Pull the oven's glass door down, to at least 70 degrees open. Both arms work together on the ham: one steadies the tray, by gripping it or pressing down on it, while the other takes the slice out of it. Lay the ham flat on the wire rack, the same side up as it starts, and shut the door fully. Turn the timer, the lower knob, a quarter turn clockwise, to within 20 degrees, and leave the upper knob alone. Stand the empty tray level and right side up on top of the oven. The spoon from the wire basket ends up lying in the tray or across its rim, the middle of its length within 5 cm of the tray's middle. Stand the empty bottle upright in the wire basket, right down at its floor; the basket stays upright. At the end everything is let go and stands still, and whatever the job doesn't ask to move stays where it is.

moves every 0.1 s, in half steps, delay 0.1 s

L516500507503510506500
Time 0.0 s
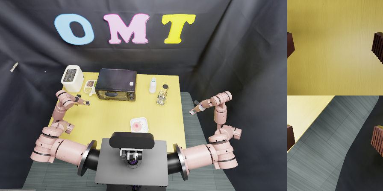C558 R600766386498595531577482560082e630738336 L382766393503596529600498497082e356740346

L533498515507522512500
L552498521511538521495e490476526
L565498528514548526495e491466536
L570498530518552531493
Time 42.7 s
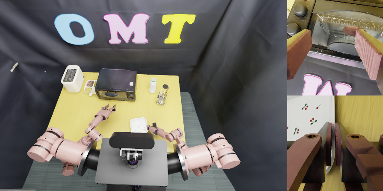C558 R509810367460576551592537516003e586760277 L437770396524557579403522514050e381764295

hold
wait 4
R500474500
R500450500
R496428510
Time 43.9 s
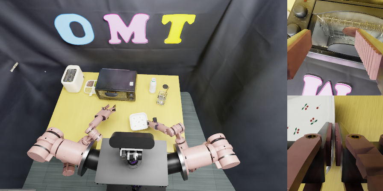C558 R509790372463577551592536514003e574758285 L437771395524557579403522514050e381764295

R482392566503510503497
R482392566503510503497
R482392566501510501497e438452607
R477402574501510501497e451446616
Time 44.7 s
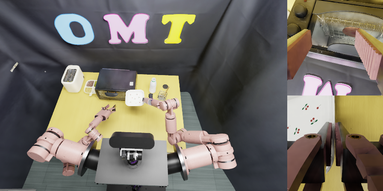C558 R499753404469576557593537501004e548739322 L437771395524557579403522514050e381764295

R455500612
R452504603500504500497
R454502599500506500497
R462504579e499434554
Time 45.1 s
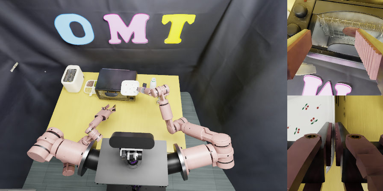C558 R489754427472576558593536498004e546727335 L437771395524557579403522514050e381764295

R472504559e506444547
R486508547
R487510532
R488514527
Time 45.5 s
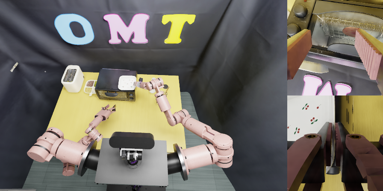C558 R483756439472576558593536497004e545716343 L437771395524557579403522514050e381764295

R488514527
R495506514
hold
hold
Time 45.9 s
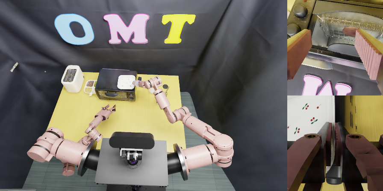C558 R481758442472577558593536497004e545711345 L437771395524557579403522514050e381764295

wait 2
R500502500
R500504500
R500506500
R500506500
R500506500
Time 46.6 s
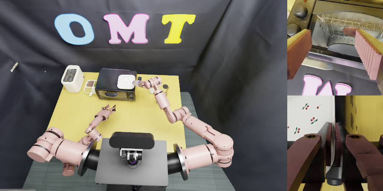C558 R481758443472576558593536497003e545711345 L437771395524557579403522514050e381764295

R500506500
R500506500
R500504500
Re509498508
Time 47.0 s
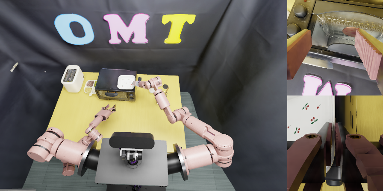C558 R481759443472576558593536497004e545712346 L437771395524557579403522514050e381764295

R500504500e510498510
R503504503
R500506500
R500506500
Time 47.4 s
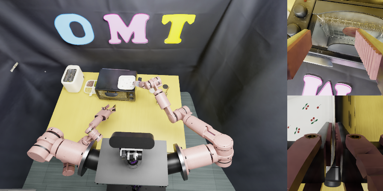C558 R482760443473576558593536497004e546712346 L437771395524557579403522514050e381764295

R500506500
R499506499
R499506499
R500504500
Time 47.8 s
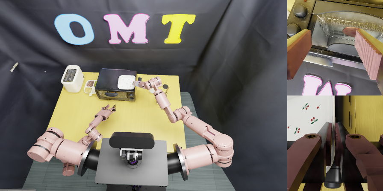C558 R481761443472576559593536497004e546712346 L437771395524557579403522514050e381764295

R501506499
R500506497
R499506499
R499504499
